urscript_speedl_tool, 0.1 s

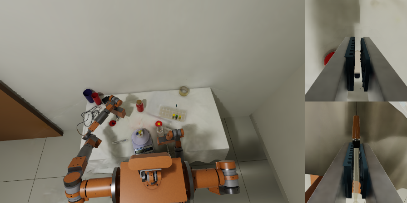R 82 1339 435, -4 99 13, 98 2 22, 5. L -331 1337 668, -3 100 -3, 89 1 -46, 5. Camera 1376, -2 85 52, 100 2 0

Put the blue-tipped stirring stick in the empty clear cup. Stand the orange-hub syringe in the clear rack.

speedl(in_tool([0.219, 0.179, -0.074, 0.08, 1.19, -0.16]), a=5) # right
rq_move(253) # right
speedl(in_tool([0.068, 0.263, -0.068, -0.12, 0.78, 0.27]), a=5) # left
rq_move(252) # left
